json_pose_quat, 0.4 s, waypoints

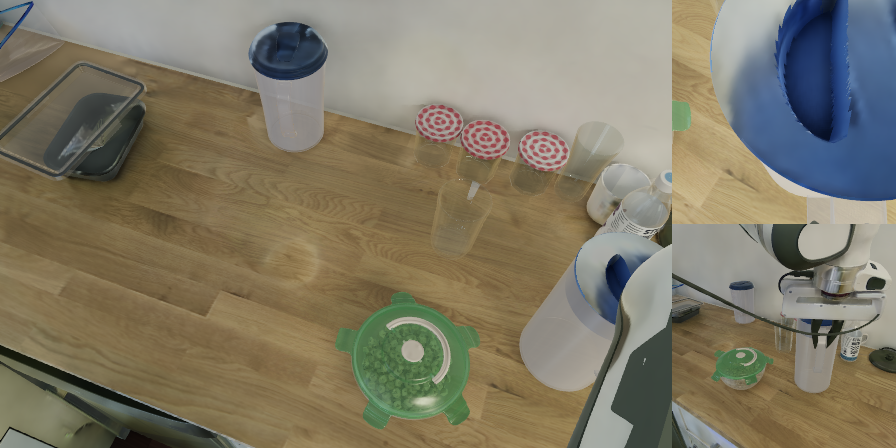R 438 -242 227, 23 12 -97, 45 -89 0, 21. Camera 144 13 806, 51 19 -84, 35 -94 0
{"arm": {"position": [0.438, -0.242, 0.227], "rotation": [0.030, -0.965, -0.228, -0.127], "gripper": 0.021}}

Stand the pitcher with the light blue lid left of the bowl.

{"arm": {"position": [0.432, -0.223, 0.335], "rotation": [0.031, -0.965, -0.227, -0.125], "gripper": 0.000}}
